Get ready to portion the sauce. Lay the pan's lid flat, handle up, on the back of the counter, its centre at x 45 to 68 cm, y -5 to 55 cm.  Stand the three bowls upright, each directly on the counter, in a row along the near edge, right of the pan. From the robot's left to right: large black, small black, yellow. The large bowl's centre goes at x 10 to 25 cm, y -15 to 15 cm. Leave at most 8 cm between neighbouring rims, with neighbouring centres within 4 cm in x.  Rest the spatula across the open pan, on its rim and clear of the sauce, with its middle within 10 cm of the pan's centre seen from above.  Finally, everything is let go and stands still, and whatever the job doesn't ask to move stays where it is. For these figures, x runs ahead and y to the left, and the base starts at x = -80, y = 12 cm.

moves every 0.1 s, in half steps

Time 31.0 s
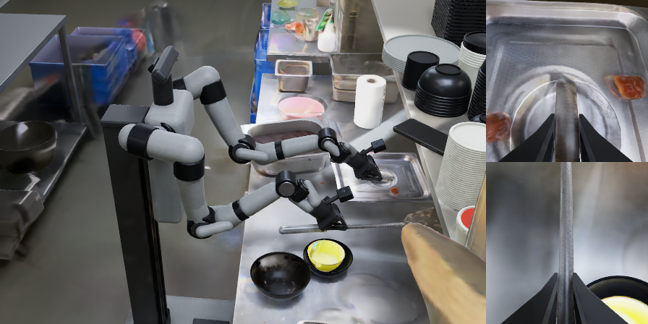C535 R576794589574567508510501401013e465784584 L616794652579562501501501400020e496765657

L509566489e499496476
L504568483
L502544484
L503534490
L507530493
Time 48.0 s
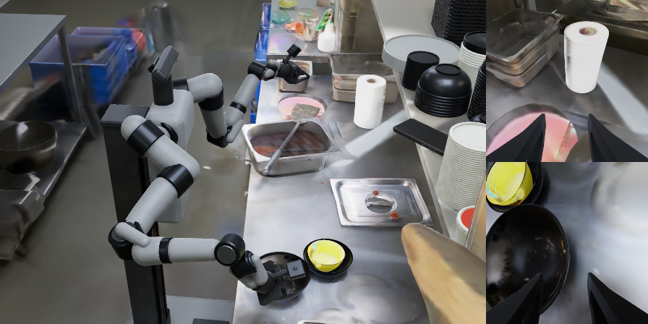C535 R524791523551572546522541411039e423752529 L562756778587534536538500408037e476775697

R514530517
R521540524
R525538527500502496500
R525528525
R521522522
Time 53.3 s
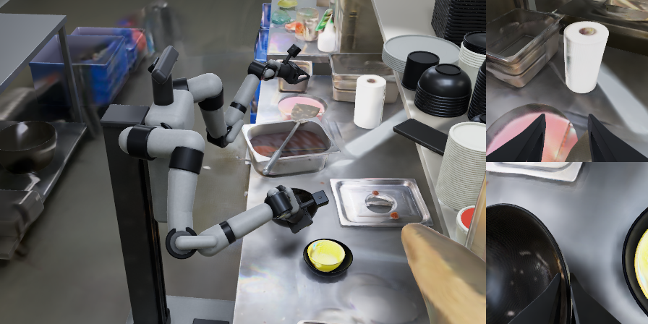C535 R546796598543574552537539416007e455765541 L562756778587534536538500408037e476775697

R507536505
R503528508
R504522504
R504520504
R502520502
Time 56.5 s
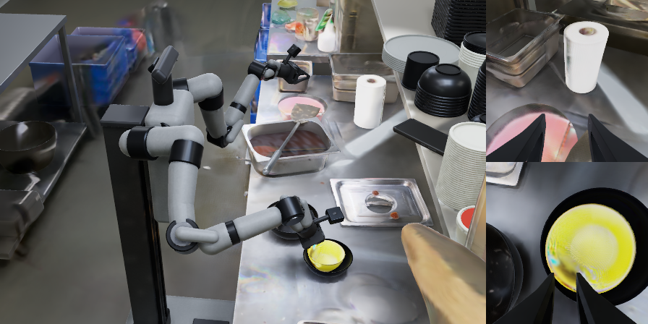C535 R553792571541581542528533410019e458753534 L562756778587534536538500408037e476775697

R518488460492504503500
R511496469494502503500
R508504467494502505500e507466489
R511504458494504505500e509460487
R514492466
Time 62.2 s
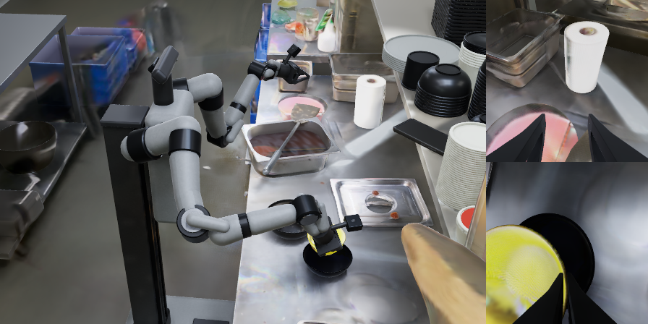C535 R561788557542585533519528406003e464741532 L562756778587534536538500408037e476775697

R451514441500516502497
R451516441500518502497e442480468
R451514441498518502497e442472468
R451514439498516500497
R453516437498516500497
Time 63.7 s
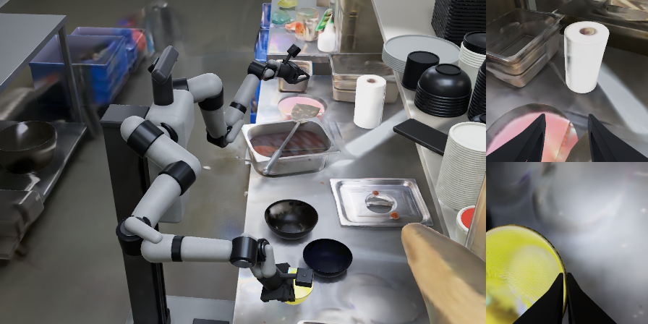C535 R528794513552585511477527406003e428745525 L562756778587534536538500408037e476775697

R468534469502510502497
R483538488
R493540493
R493544491
R491538495
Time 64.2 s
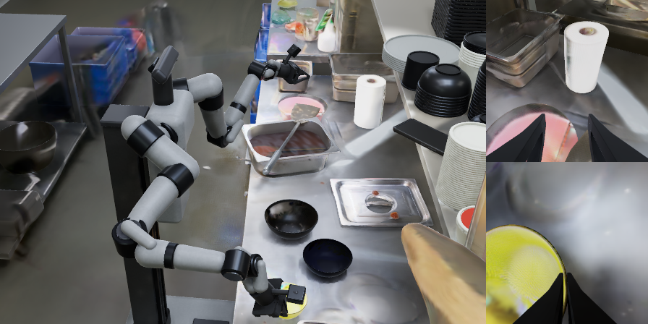C535 R525802509552585511474528407003e425748527 L562756778587534536538500408037e476775697

R496528496
R498524498
R498524498
R498524498
R498522498
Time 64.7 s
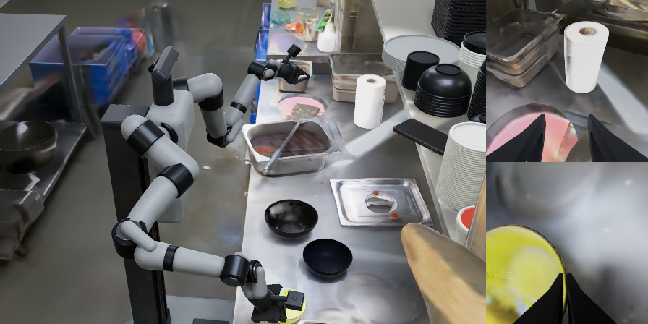C535 R524807509552585511474528408003e425748527 L562756778587534536538500408037e476775697

R498520496
R498522498
R498516498500500500527
R498510500500500500527
R498506498500500500520
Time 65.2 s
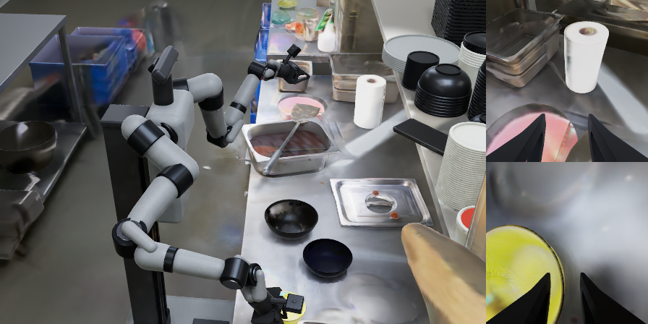C535 R524809509552585511474528408027e425748527 L562756778587534536538500408037e476775697

R498506498
R498506498
R498508498
R500506498
R498504500
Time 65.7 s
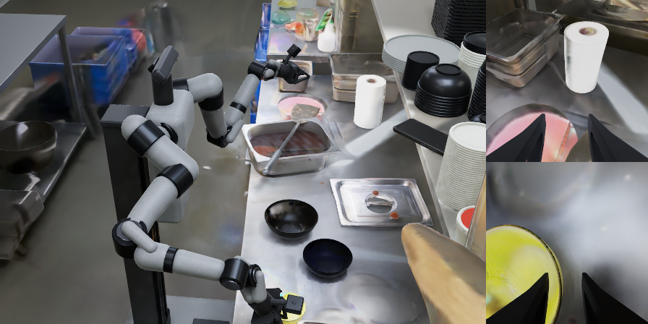C535 R524809508552584511474528408029e425748527 L562756778587534536538500408037e476775697

hold
hold
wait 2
R492478497
R483458494
R486446502500498500511
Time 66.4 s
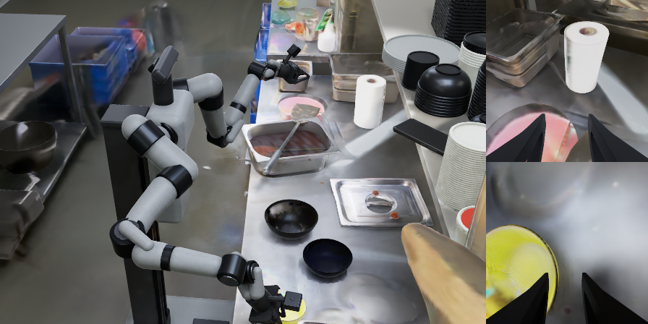C535 R522803507553585509474526407031e424748527 L562756778587534536538500408037e476775697

R490448515504496502511
R514466531504490500506
R541478540502488498500
R554486548504482498500
R559476544502480496500
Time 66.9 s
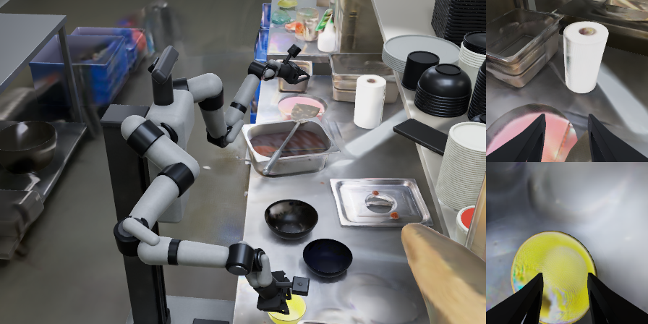C535 R528798515551584518484530406039e428743525 L562756778587534536538500408037e476775697

R561474543503476494500
R557480544503472494500e550436482
R557482540503468494500e560400483
R550478531503472492500
R538498536502476498500e577368501
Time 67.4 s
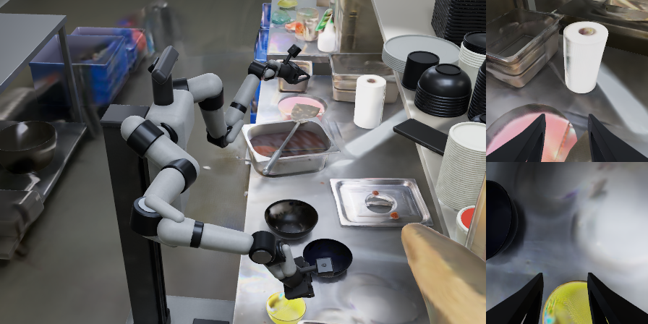C535 R542794525551579533509534406039e441724522 L562756778587534536538500408037e476775697

R527516543504474504500e580392515
R550482537502468496500
R569472544503464490500
R544510547506470499500
R536526546506476501500
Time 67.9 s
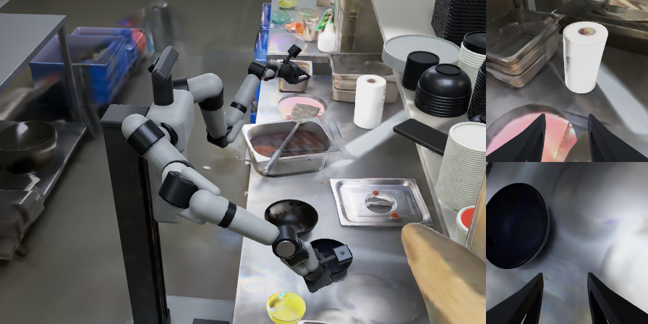C535 R554793536543576550534537414039e460710527 L562756777587534536538500408037e476775697

R543516545504478500500
R532502533502486498500
R529502527502490498500
R529504525504492500500e541496525
R527510527502490500500e544496529
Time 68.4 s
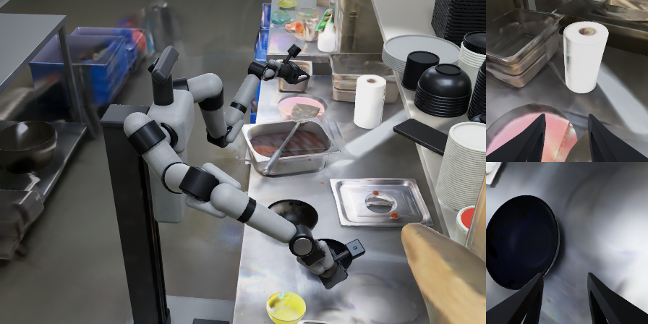C535 R563794543537574556545538420039e471710533 L562756778587534536538500408037e476775697

R523502522502492500500
R520502514502496500500
R516504514502496500500
R514502519
R516498516502498498500
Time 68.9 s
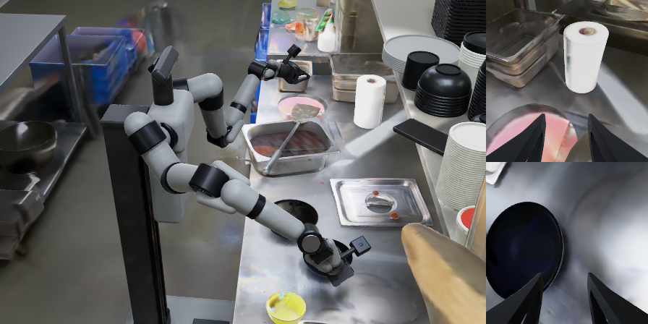C535 R566795546534574558549539422039e476711536 L562756778587534536538500408037e476775697

R515498512502498498500
R515498512502496498500
R514500513
R509500511
R505498507
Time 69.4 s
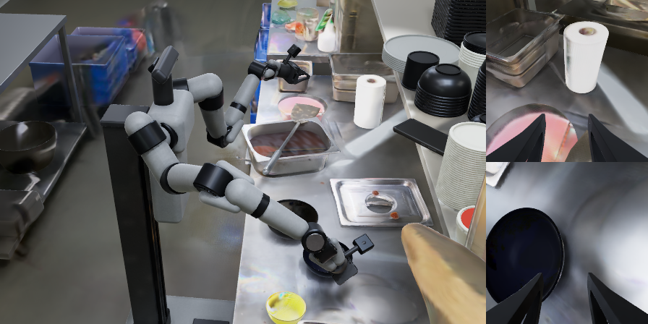C535 R568796548534574559551538423039e479712538 L562756778587534536538500408037e476775697

R504496504
R504496504
R504496504
R504496504
R502498502
hold
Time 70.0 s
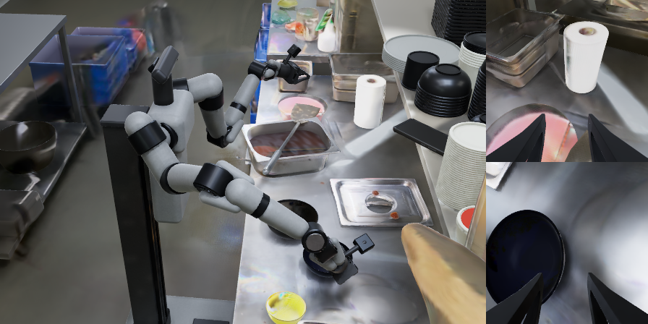C535 R569795549534573559551538423039e479713538 L562756778587534536538500408037e476775697

hold
R503512512
R507526523502500500500
R508542533
R506550534
R505544528
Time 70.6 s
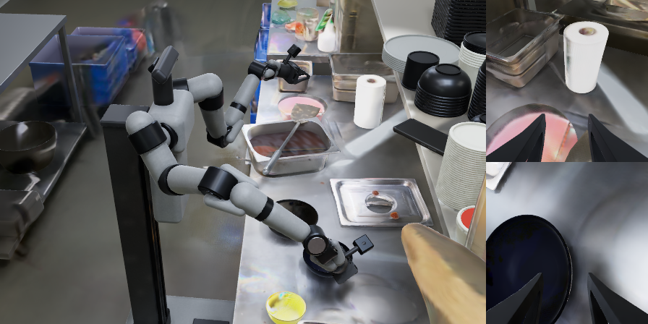C535 R570803556534572561552540424039e482717540 L562756778587534536538500408037e476775697

R506536519
R508530515
R508528517
R508528515
R508528513
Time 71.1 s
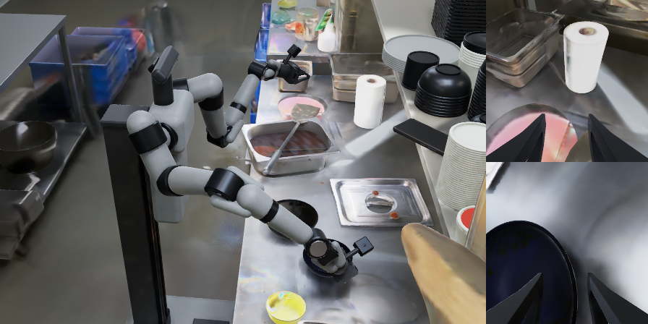C535 R573809561534571561552540424039e485720544 L562756778587534536538500408037e476775697

R502520504498500502461
R500508500500500502461
R502500496500500500476
R499500494498500500494
R500500498500500500494
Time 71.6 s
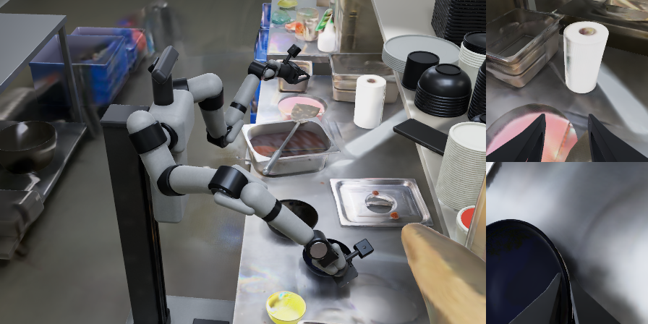C535 R573811562534572561551540424006e487720546 L562756778587534536538500408037e476775697

R500502498500500500494
R500478498
R500454498
R504436498e473474473
R505434493e468480469
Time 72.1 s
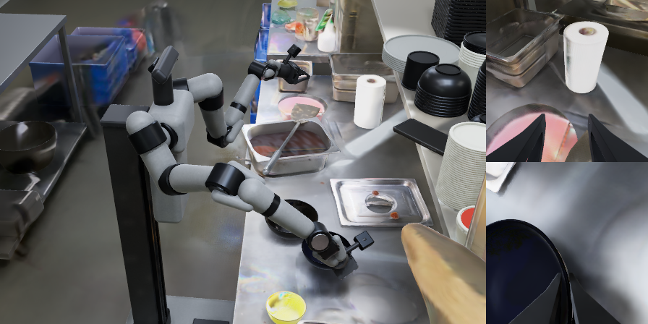C535 R573803564532571562552541425006e485716544 L562756778587534536538500408037e476775697

R505462487
R498490486
R495504494
R496504496
R497504494
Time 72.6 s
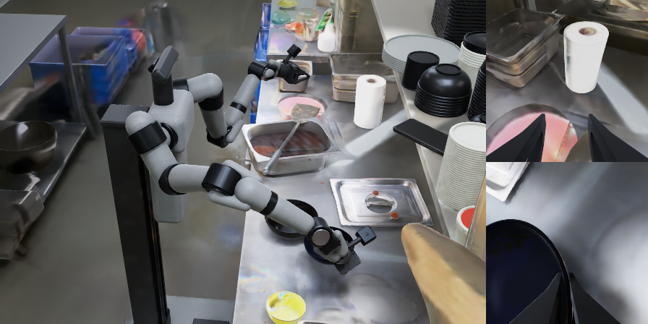C535 R573800562534571562552541425006e483715542 L562756778587534536538500408037e476775697

R497504494
R500502496
hold
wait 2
R480500498498490500494
R460498499498478500494
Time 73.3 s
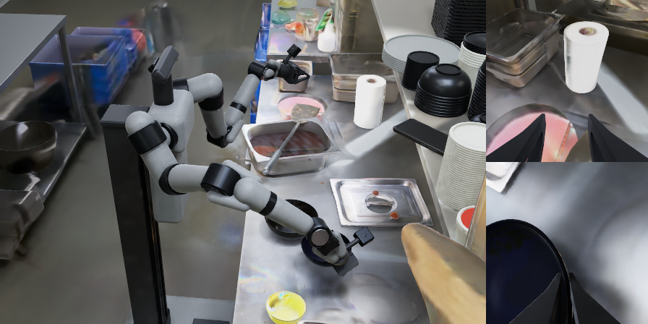C535 R570801561530573561555539426006e482714541 L562756778587534536538500408037e476775697

R446492500502468500494
R446486500502466498494
R444488500502464498494
R444490502502464498494
R444492500502464500494
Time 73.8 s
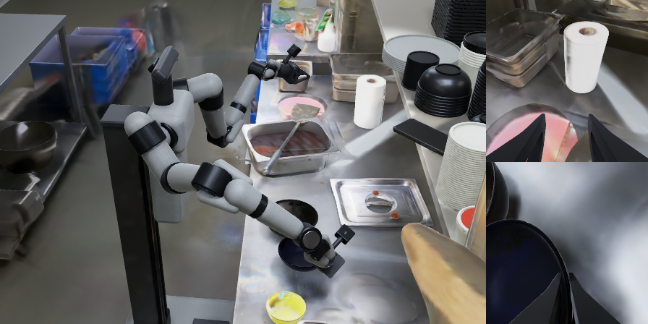C535 R554801561510574567575539446006e477711537 L562756778587534536538500408037e476775697

R444492500502464500494
R468492502502478500494
R484510504502490500494
R488524503502492498494e511504507
R484532504502492500494e513508509
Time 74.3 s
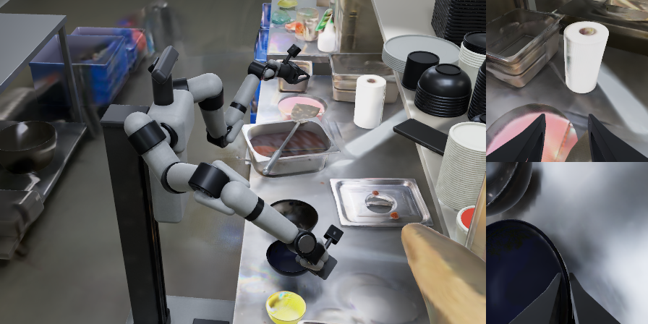C535 R547804560500573568582539457006e476711536 L562756778587534536538500408037e476775697

R488526503
R499514508
R503510506
R503512506
R503514506
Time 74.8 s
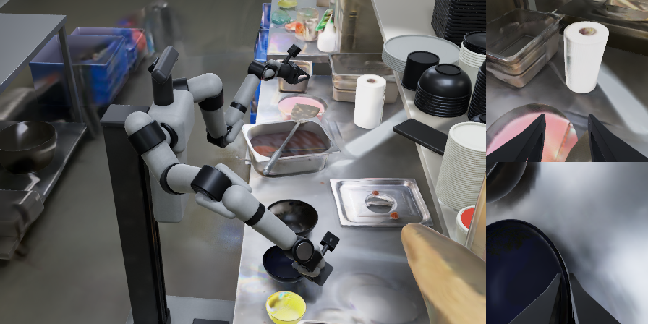C535 R545809560499573568582540458006e477713536 L562756778587534536538500408037e476775697

R505512506
R505512508
R507506507
R505500508502500498526
R505498508502500498526
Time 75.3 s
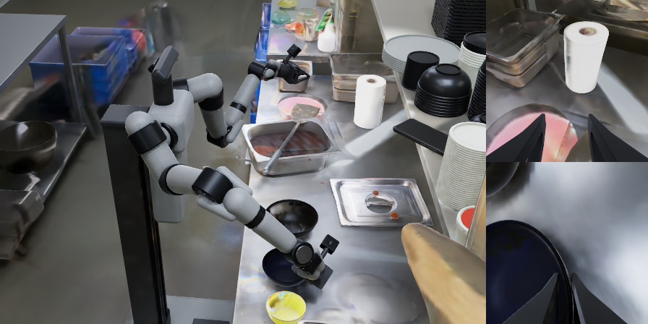C535 R545811560499574568582540458020e478715537 L562756778587534536538500408037e476775697

R505498506502500498520e509496507
R505496506e509496507
R502498504
R504498504
hold
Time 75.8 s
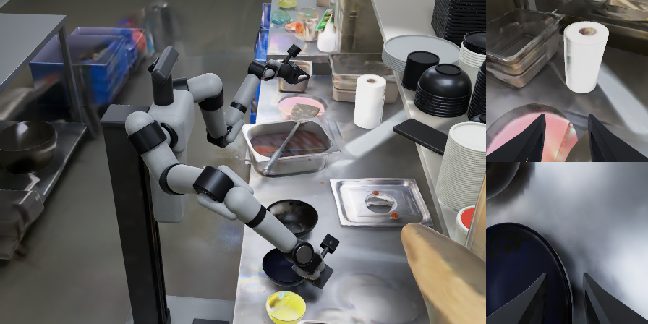C535 R546811560499573568582540458031e478715537 L562756778587534536538500408037e476775697

hold
hold
hold
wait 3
R501482488
R503464475
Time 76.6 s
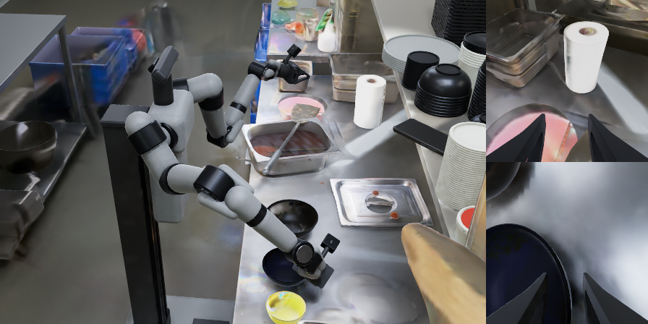C535 R546809560500573568582539458031e478713537 L562756778587534536538500408037e476775697

R508446467
R508440463
R504438465499500490529
R501434476498500480529
R502430486499502474517
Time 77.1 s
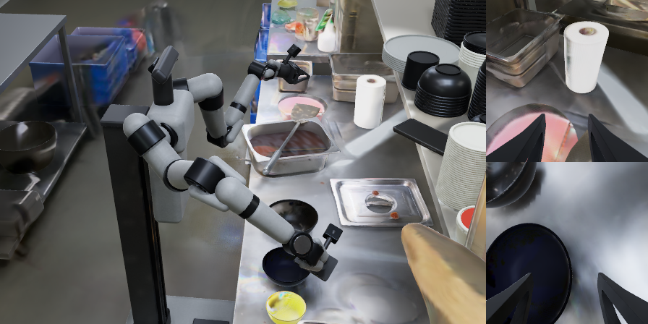C535 R547795553506573568585532458058e472705534 L562756778587534536538500408037e476775697

R507428487499502474500
R509432489499502474500
R507438491499502476500
R501464494498500486500
R502484498
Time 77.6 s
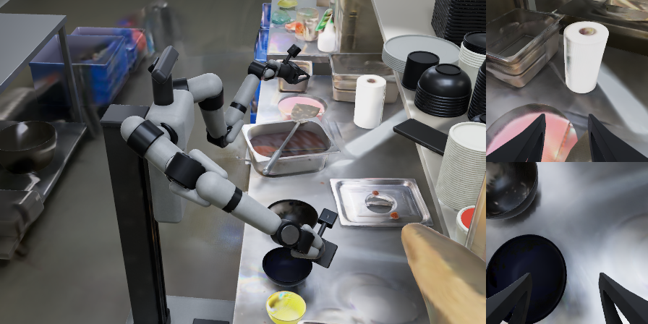C535 R549781551520571567588517456059e463699530 L562756778587534536538500408037e476775697

hold
hold
hold
R498504498
hold
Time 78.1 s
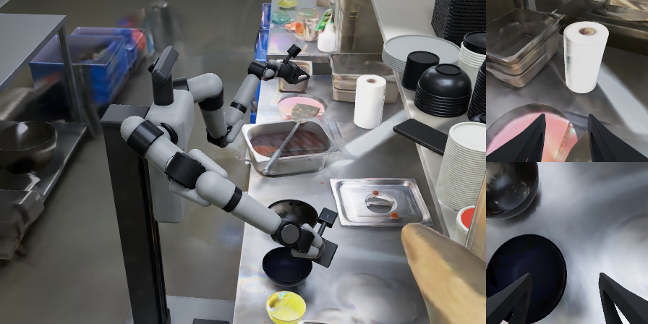C535 R549782551519572567589516457059e463699530 L562756778587534536538500408037e476775697

hold
hold
hold
hold
hold
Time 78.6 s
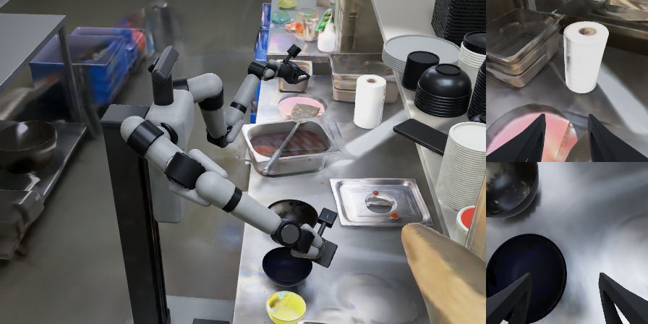C535 R549782551519572567589516457059e463699530 L562756778587534536538500408037e476775697

hold
hold
hold
hold
hold
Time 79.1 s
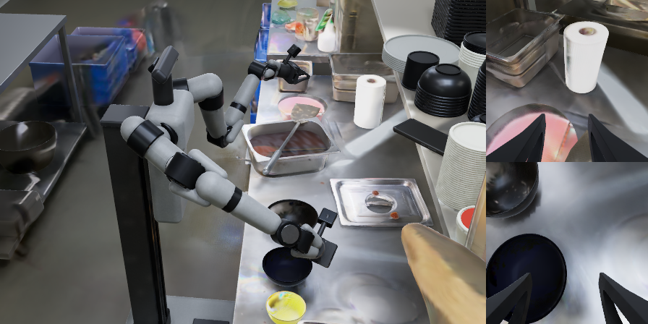C535 R549782551519572567589516457059e463699530 L562756778587534536538500408037e476775697

hold
hold
hold
hold
hold
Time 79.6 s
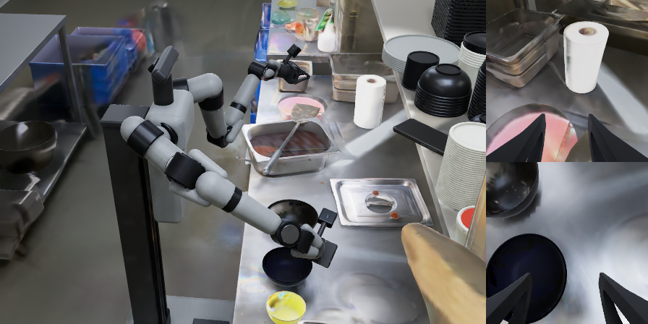C535 R549782551519572567589516457059e463699530 L562756778587534536538500408037e476775697

done
